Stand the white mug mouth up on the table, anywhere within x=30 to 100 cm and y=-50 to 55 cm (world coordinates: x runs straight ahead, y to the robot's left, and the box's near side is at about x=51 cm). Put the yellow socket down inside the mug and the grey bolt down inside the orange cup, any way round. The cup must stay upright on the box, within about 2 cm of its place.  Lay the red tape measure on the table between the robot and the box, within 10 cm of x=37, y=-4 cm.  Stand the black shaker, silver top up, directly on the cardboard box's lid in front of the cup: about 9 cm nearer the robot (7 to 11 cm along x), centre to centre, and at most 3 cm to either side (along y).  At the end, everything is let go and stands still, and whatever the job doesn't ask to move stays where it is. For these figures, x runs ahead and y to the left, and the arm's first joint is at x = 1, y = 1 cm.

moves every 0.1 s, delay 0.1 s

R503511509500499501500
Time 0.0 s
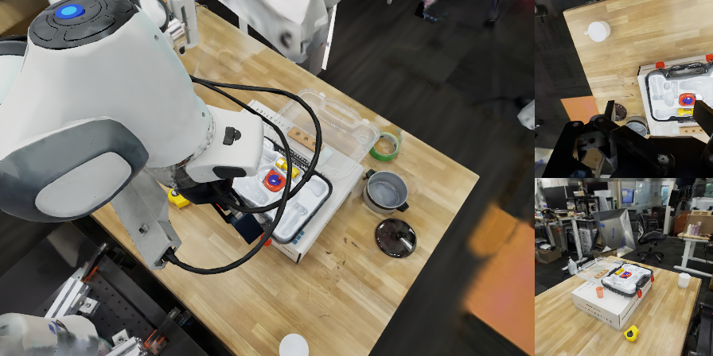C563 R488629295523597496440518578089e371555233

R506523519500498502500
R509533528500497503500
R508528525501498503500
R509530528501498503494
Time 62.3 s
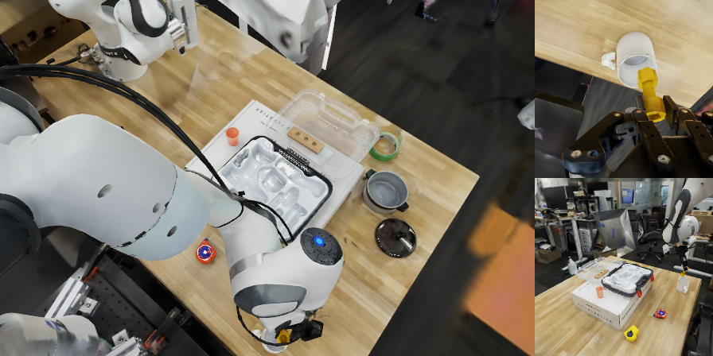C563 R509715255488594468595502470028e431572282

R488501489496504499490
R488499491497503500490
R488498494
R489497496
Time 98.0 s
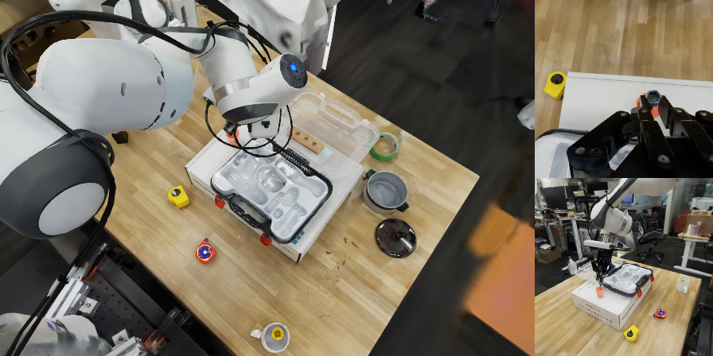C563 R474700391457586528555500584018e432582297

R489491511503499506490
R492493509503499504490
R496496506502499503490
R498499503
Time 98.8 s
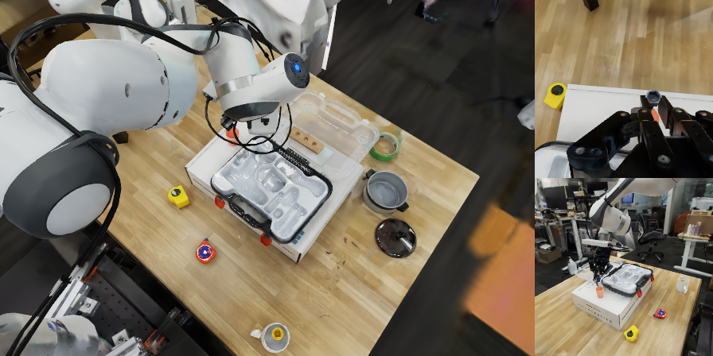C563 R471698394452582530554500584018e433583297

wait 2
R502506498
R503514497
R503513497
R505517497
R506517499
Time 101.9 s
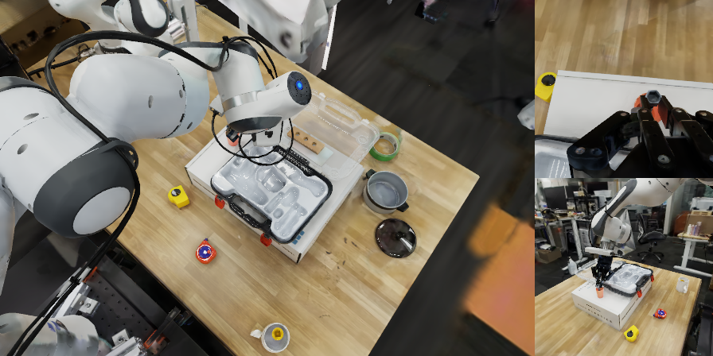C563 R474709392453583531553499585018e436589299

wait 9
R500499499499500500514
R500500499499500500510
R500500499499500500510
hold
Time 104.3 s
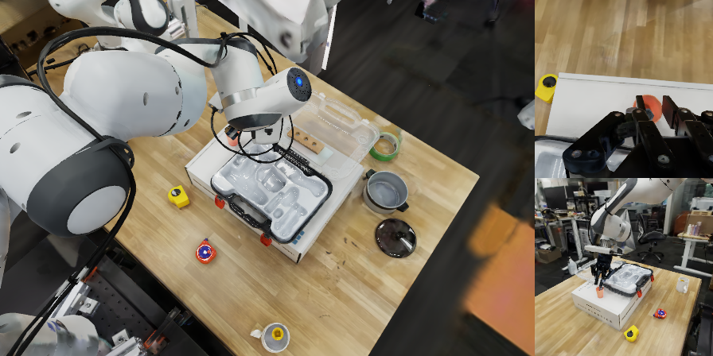C563 R474705393453583531554499584028e434587299

R472487500498492497500
R461501501497489495500
R467506500497491496500
R466511502498490494500
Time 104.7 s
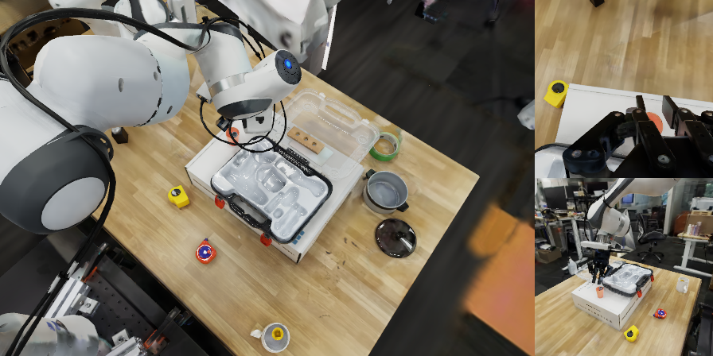C563 R466700394453584527548499588028e430582298

R466514503498489493500
R463515504499488492500
R459516506499487491500
R457516507500486491500
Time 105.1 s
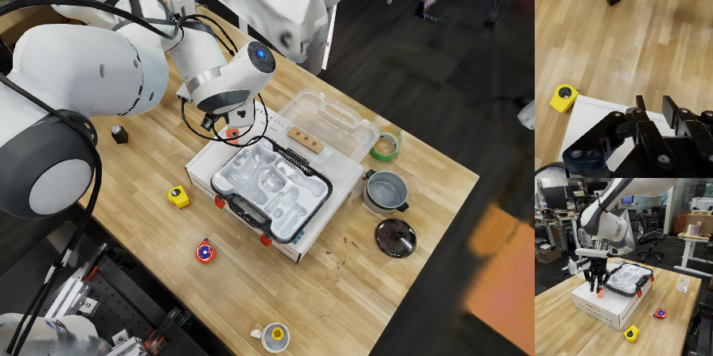C563 R455703395455587520540500592028e425581301

R457515507500486491500
R457514507500487492500
R458514507500487492500
R459514508500488492500
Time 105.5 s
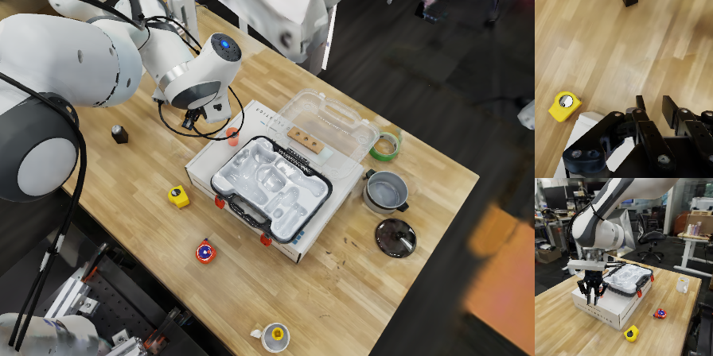C563 R441708397459590513527499596028e419580303

R458514509500488493505
R457514509500489493505
R458514510500490494500
R458515510500491494507
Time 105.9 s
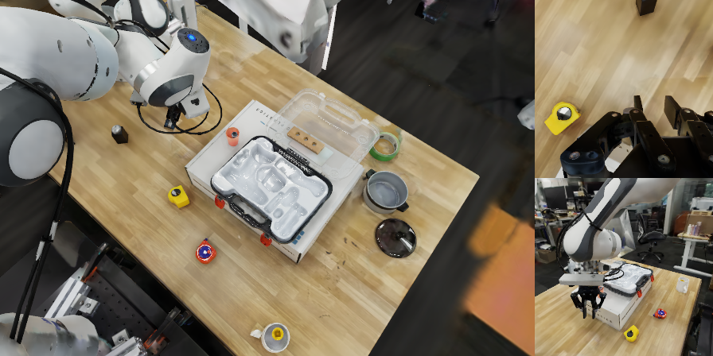C563 R427712399464593507516498599033e414580306

R458515511500491494507
R458516512500491494506
R458517513500492495507
R457519515501492495507
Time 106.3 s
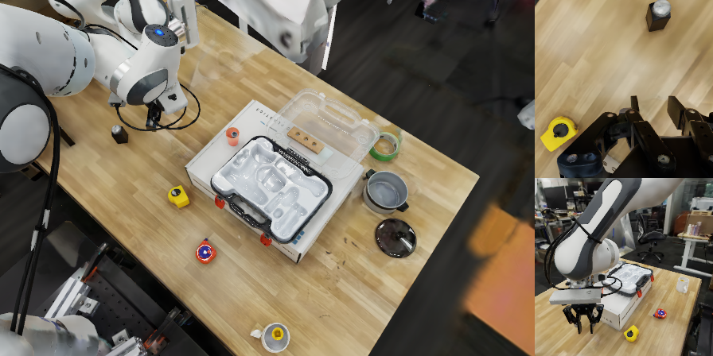C563 R414715401468595503507499600040e408580309

R458520516501493495506
R458521516501493496508
R457521516500493496508
R460520517500493496508
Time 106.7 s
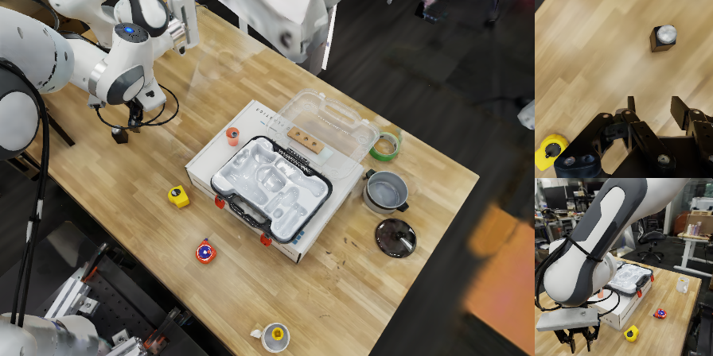C563 R400719403472596500499500600050e402581312

R471516516501495497500
R476515518501496498507
R481514518501497498507
R483513518501497498506
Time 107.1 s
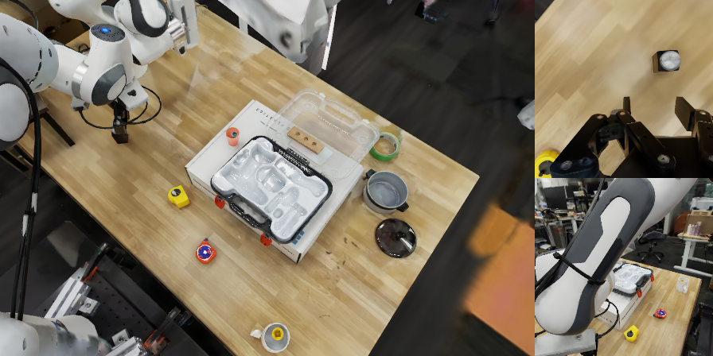C563 R390722404475597498494501600059e398583314

R484513517502497498500
R486513517502497499500
R489512516501497499500
R490511515
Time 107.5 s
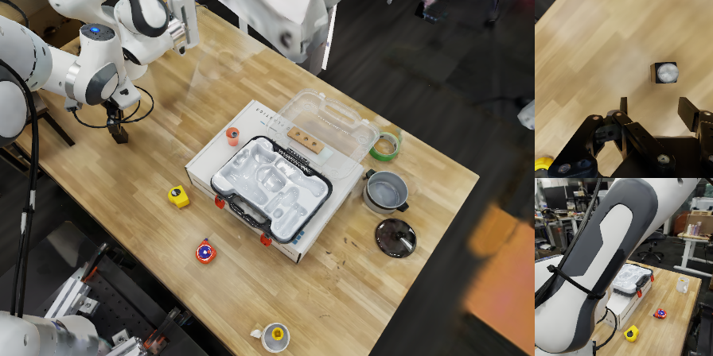C563 R385723405477597497492501600062e396584315

R491511515
R491511514501498499500
R491511514
R493510513
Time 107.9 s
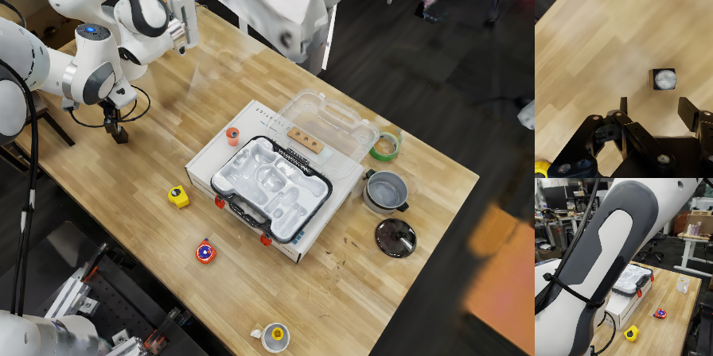C563 R382724406477597497491501600062e395585316

R496509513
R498508513
R500508513
R500508512
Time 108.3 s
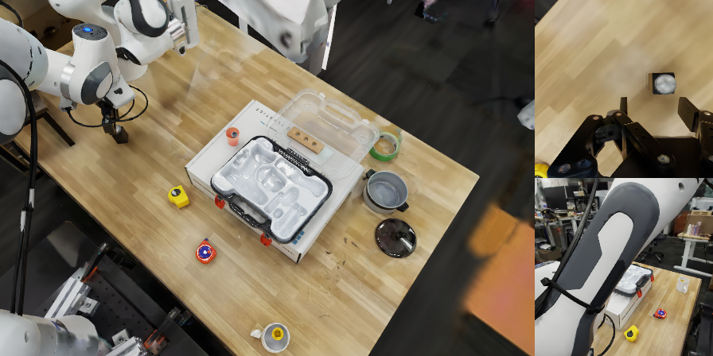C563 R381724406478597497490501600062e394586317

R500508512
R499508510
R499506508
R498503505
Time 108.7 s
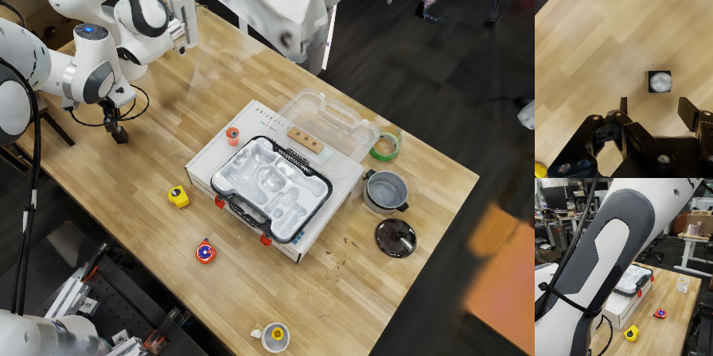C563 R381726408478598497490500599062e394587318

R498500502
R498498500
R499497499
R500497498
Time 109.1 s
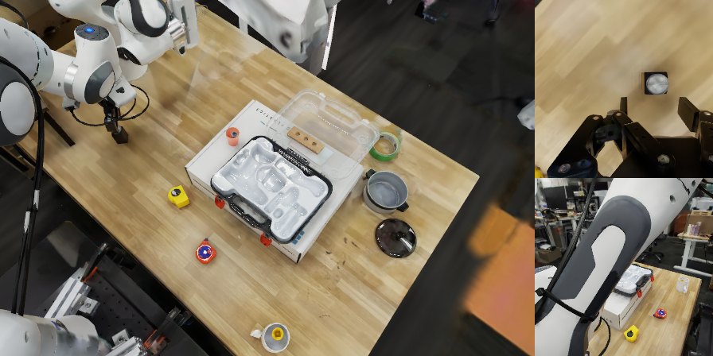C563 R381727410478598498489500599062e394589319

R501498498
R501498498
R501498498
R501498498
R500498497
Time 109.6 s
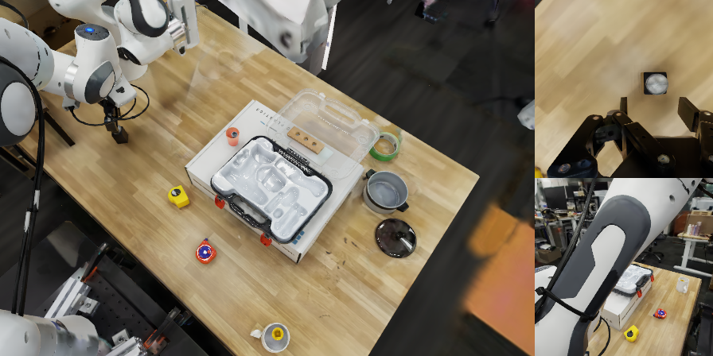C563 R381727410478598498490500599062e394589319

R500498497
R500498497
R500498497
R500498497
R500499497
R500499497
R500500497
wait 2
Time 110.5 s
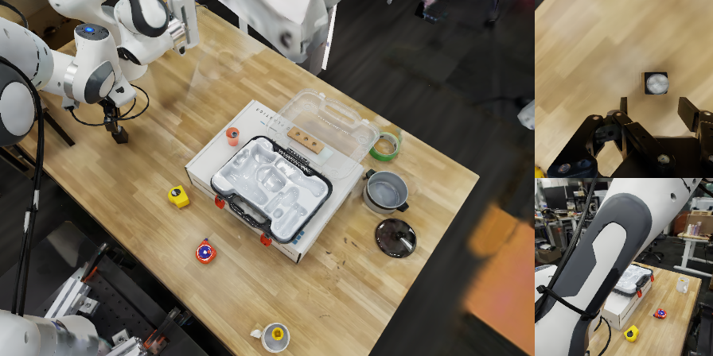C563 R381726409478598498490500599062e395588318

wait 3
R495508507500499500500
R490516513500498499500
R487527515
R486536516
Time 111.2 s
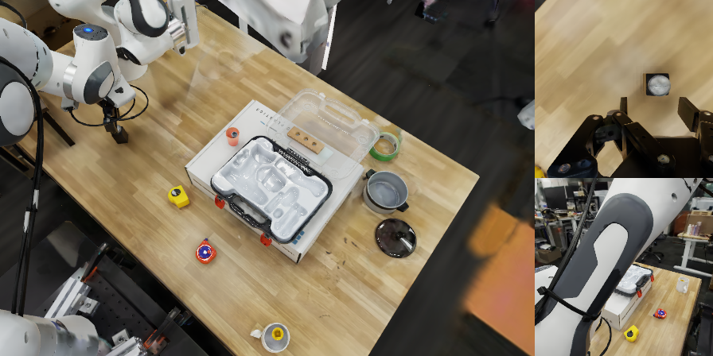C563 R380727409478598497488500599062e394589319

R489535516
R492535515
R495531514
R496527514
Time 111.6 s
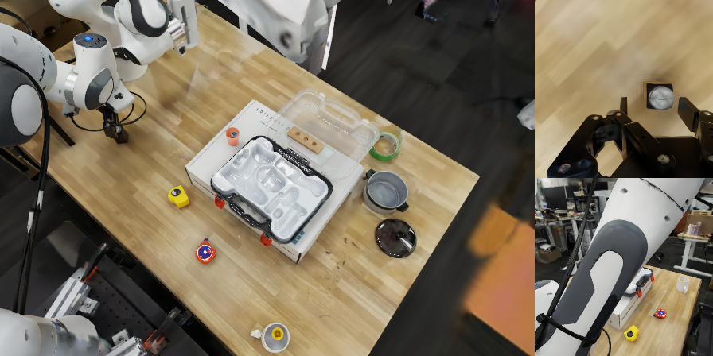C563 R377734410478598496487501599062e393594322

R496524513
R496521513
R495520512
R495519512
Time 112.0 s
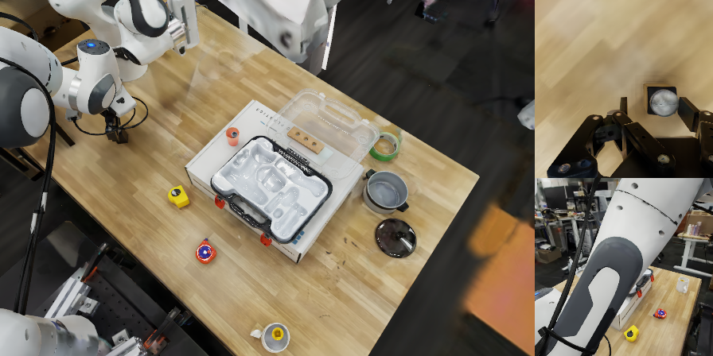C563 R376739410478598496487501599062e393597324

R496519511
R496519511
R497517511
R497514511
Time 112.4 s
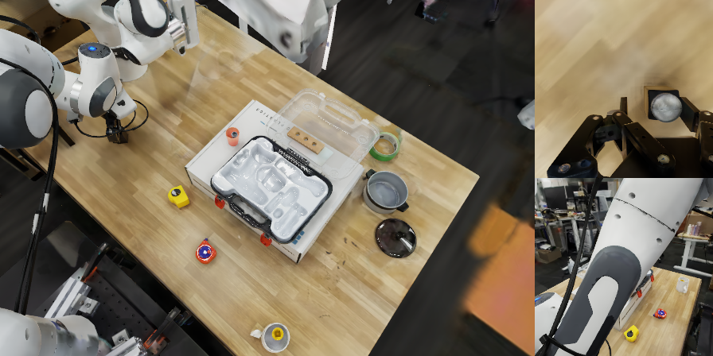C563 R376742410478598496487501599062e393599324

R497511511
R497510511
R497509511
R498509509
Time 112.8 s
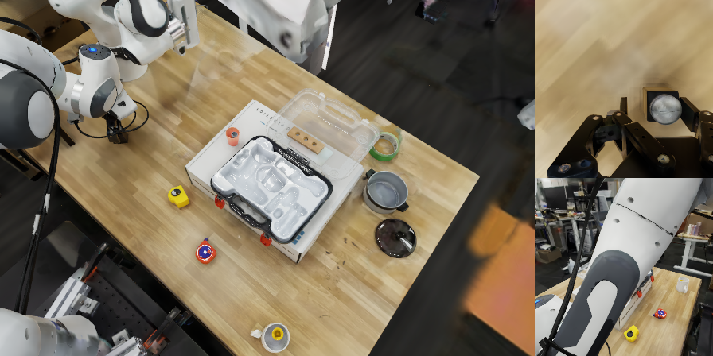C563 R375743411478598497487501599062e393601325

R499507506
R501504504
R502501502
R503499500
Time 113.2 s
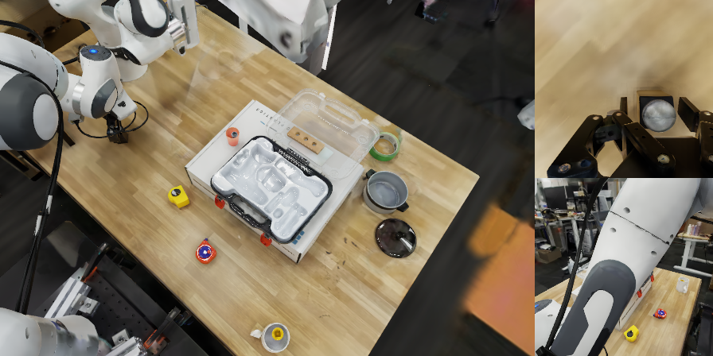C563 R374745413478598497488500599062e392603326

R502498499
R502498498
R501498498
R501498498
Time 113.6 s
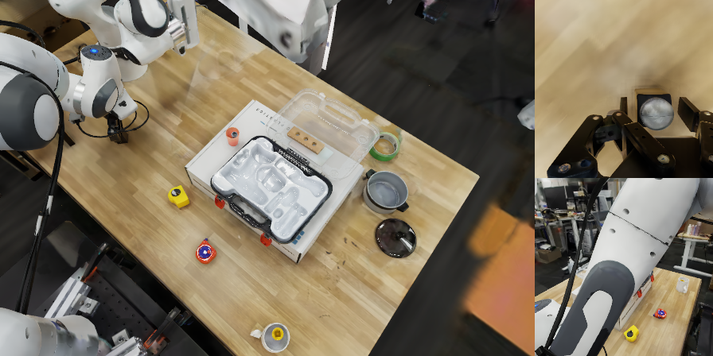C563 R375745413479598498488500599062e392604326

R500498498
R500498498
R500498498
R500498498
R500498498
R500498498
R500498498
R500498498
R500498497
R500499497
R500500497
R500500496
R500500497
R500499498
hold
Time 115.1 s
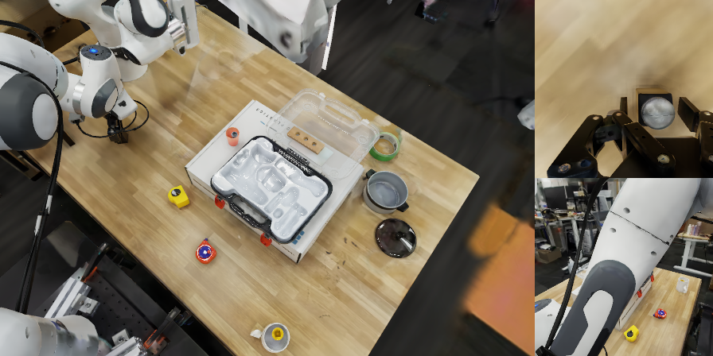C563 R375745413479598497488500599062e392603326

hold
hold
hold
hold
R500501500500500500460
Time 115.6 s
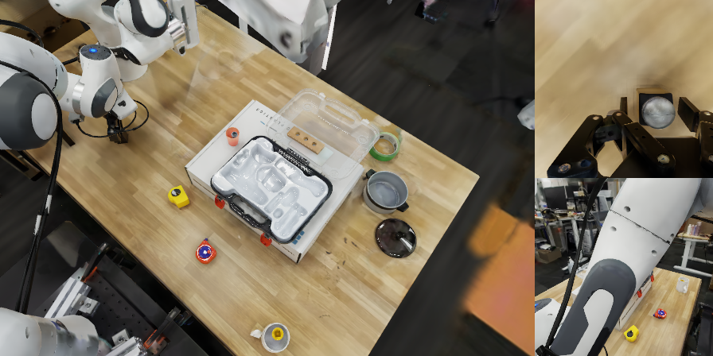C563 R375745413479598497488500599062e392603326

R500500500500500500460
R500500500500500500460
R500500500500500500460
R500500500500500500460
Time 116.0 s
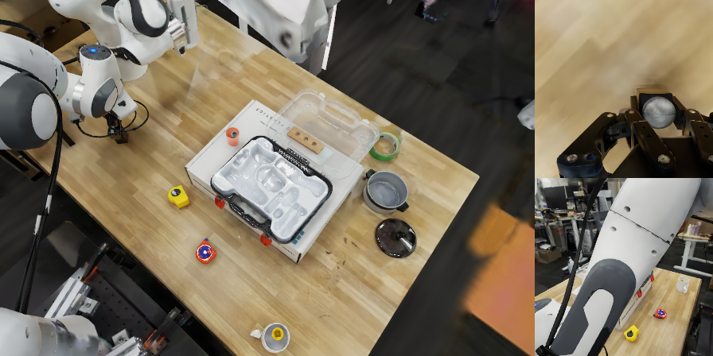C563 R375745413479598497488500599039e392603326

R500501500500500500463
R500501500500500500464
R500501500500500500463
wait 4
R501484500
R502467499
R509459496
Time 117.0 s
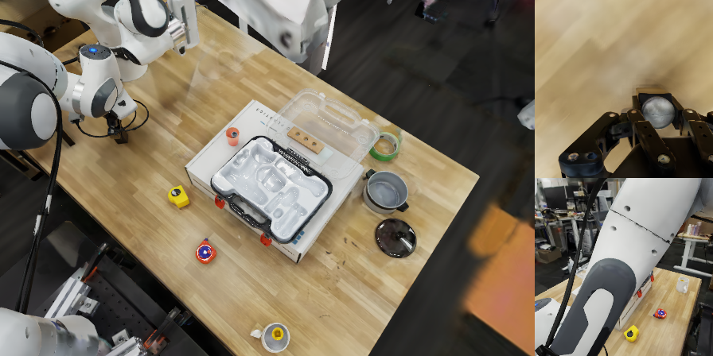C563 R375744413479598497488500599037e392602326

R517456493500499500490
R529463487
R538470483500497501490
R539477482500496501490
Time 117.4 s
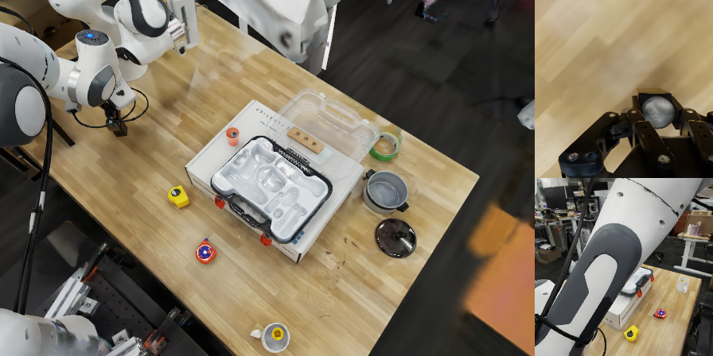C563 R380733412479598497488500599037e394594322

R541480482500495501490
R539480483501495501490
R539479483501495501490
R527483487501496501490
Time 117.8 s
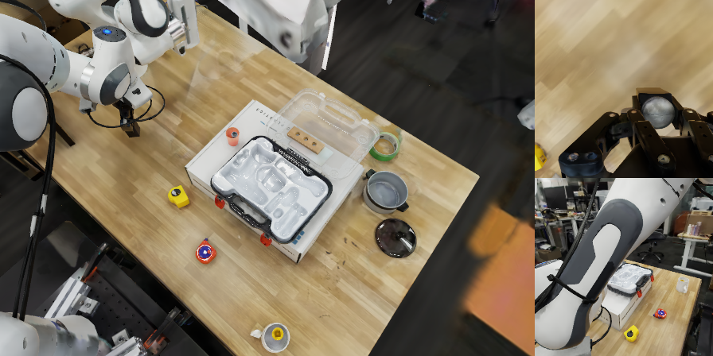C563 R393727408479598496487501599037e399589318

R528483487501495501490
R530482487501495500490
R536481485501494500490
R528484488501495500490
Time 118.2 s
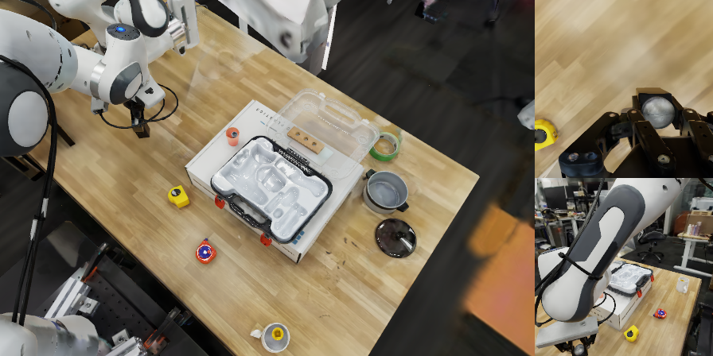C563 R403723404479598496485501599037e403585315

R531484487501495501490
R532484485501495501490
R537483483501494501490
R529486487501495500490
